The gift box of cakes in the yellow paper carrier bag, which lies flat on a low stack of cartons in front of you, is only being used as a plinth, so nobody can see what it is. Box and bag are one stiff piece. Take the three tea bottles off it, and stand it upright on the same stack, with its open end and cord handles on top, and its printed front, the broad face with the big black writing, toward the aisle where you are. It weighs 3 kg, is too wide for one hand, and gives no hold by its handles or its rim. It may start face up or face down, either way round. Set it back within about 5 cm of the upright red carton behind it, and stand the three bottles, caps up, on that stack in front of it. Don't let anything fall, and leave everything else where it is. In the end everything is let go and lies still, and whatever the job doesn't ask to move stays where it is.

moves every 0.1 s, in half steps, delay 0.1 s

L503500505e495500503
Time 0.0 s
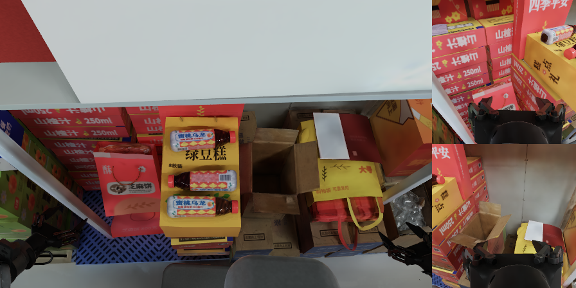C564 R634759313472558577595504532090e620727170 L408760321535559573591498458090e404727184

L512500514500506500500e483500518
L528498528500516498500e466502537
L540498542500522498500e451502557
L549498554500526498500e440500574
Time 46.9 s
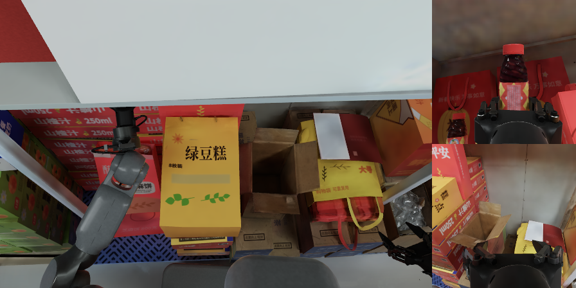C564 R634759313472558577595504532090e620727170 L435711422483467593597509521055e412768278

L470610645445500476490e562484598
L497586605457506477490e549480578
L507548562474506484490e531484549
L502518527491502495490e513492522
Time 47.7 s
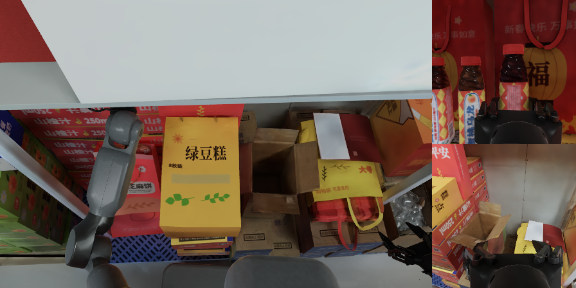C564 R634759313472558577595504532090e620727170 L432729445482500598598501518055e422766295

L506498501
L506500501
hold
hold
hold
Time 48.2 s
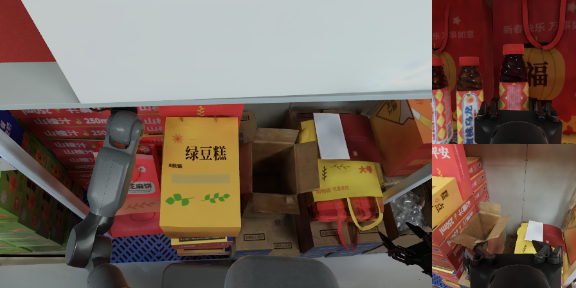C564 R634759313472558577595504532090e620727170 L432729445483500598598501517055e423766295

L500504500
L500508500
L500512500
L498516500
L498518500e484492496
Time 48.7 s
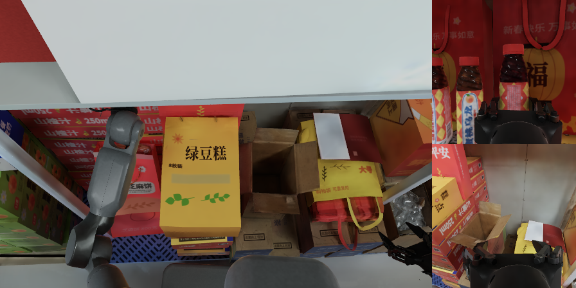C564 R634759313472558577595504532090e620727170 L433730445483499599599500517055e422765294

L498518500e482490495
L496514499
L496508499
L494510499
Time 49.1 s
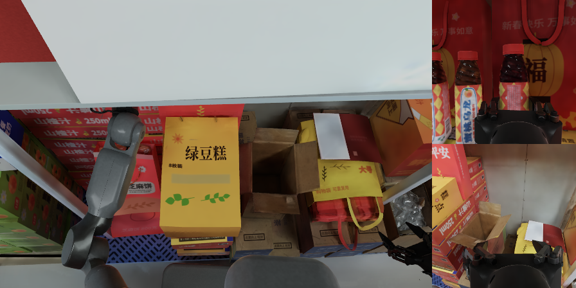C564 R634759313472558577595504532090e620727170 L433732445483499599599500517055e421765294

L494514499
L494516499
L496516499e484492496
L496512499498500500535e484492496
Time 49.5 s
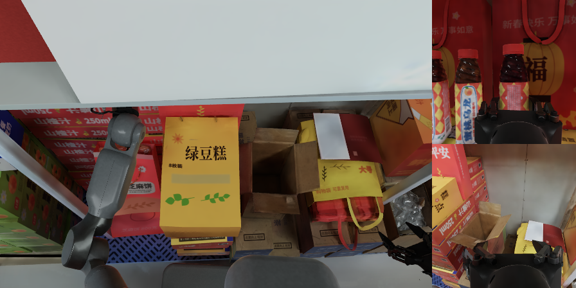C564 R634759313472558577595504532090e620727170 L433734445483499599599500517055e420765294

L494506499498498502535
L494504499498498502531
L496516499496500501513
L498516500
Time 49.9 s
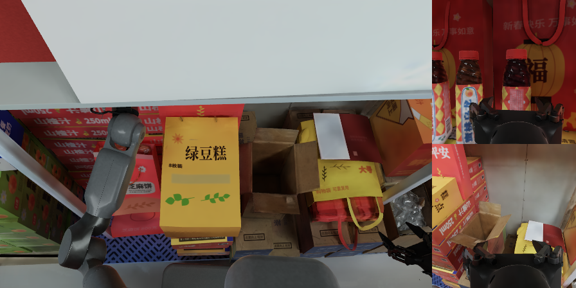C564 R634759313472558577595504532090e620727170 L433732445483499599599500517089e419764293

L496516499
L498514500
L498512500
L500510500
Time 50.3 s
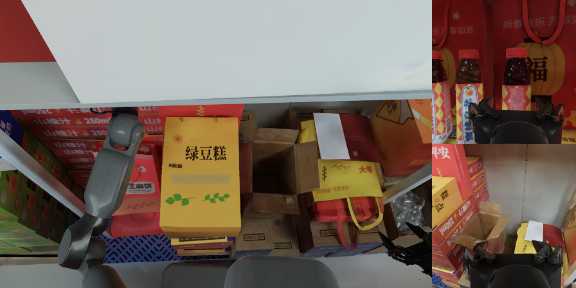C564 R634759313472558577595504532090e620727170 L433733445483500599599501517089e419764293

L500506500
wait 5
R502506500498500498500e502496500
R510526501493500491500e512482504
R522552503487500480500e523464508
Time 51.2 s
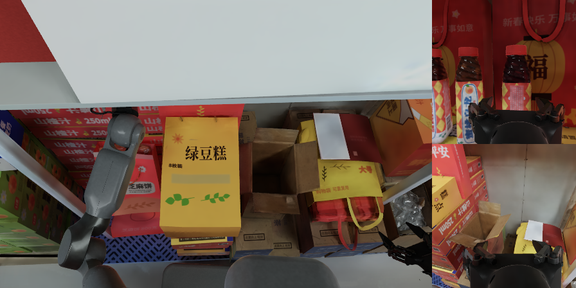C564 R635760313473559576595503531090e621725171 L433734445483500599599501517089e419764293

R526576504480498471500e534446515
R530594502475496464500e545430525
R531606498472492457500e553418536
R527612494471486451500e558412547
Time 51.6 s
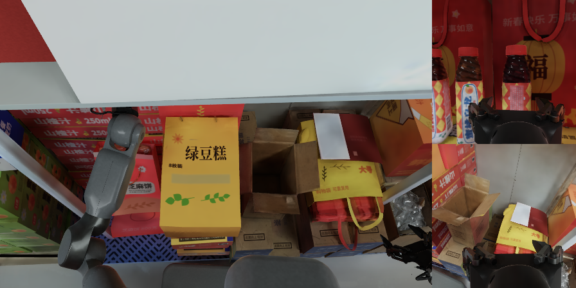C564 R644777314492575566593481532090e629713175 L433734445483500599599501517089e419764293

R515614494473478449500e562412562
R499612496477470450500e563416576
R479610495481464453500e562422588
R453606493486458459500e560434598
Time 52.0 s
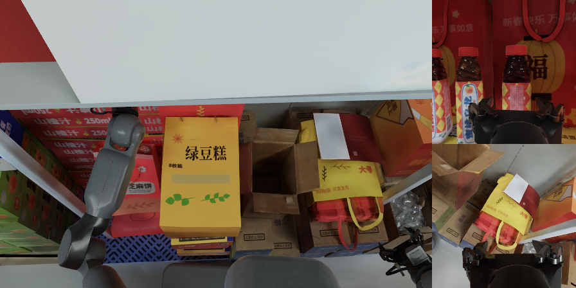C564 R649794315511582556576457548090e638699186 L433734445483500599599501517089e419764293

R421602490491452468500e555448605
R393596484493450477500e552464609
R364590474498450486500e546482610
R346578465503450496500e541496605
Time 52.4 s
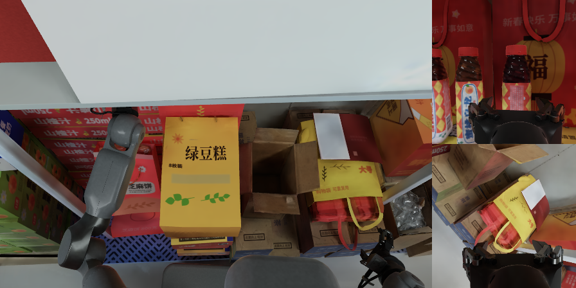C564 R635811315513580559545442568090e649690205 L433734445483500599599501517089e419764293

R334566449503454507500e534510596
R337550441504462511500e528520585
R344534436504468517500e521528574
R358520438503474519500e517530559
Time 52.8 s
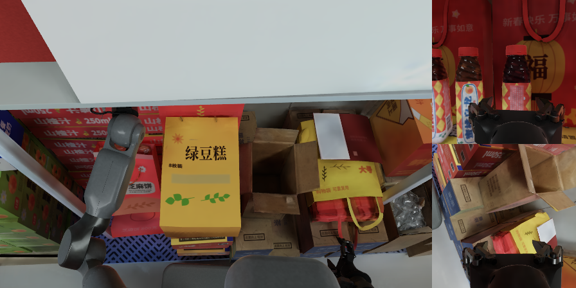C564 R606821308493576565525438575090e655691222 L433734445483500599599501517089e419764293

R385510444504480517500e511528546
R412504454502486514500e507524533
R446502470501492510500e505514519
R476500484e501506508
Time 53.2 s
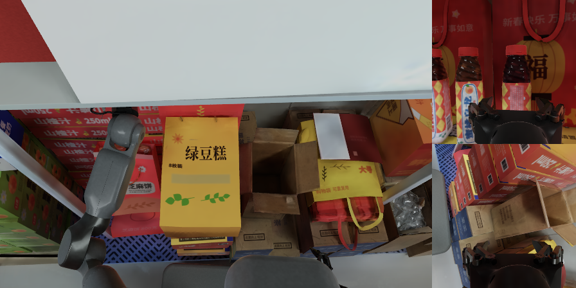C564 R585822299476572566522438576090e657696231 L433734445483500599599501517089e419764293

R493500495
hold
hold
hold
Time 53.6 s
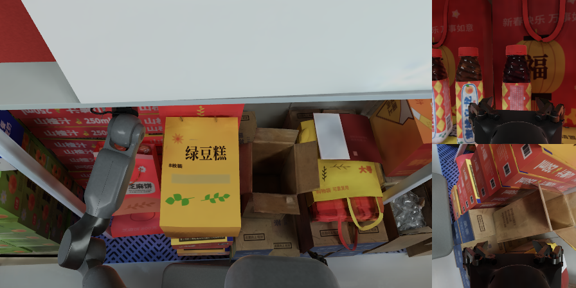C564 R584822298476572565522438576090e657697232 L433734445483500599599501517089e419764293

hold
R493500507502498500500e501508506
R482502526512494504500e505528519
R464506551523488508500e509558538
R443510568532484513500e508588556
R415506580541480520500e502614567
